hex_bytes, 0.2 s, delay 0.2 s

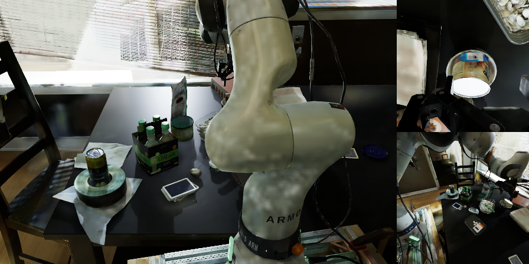R 138 597 1292, -1 99 16, -99 1 -11, 88. Camera 772, -1 53 85, 100 1 0

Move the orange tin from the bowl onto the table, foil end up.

7E87FD86E80D7EE838002
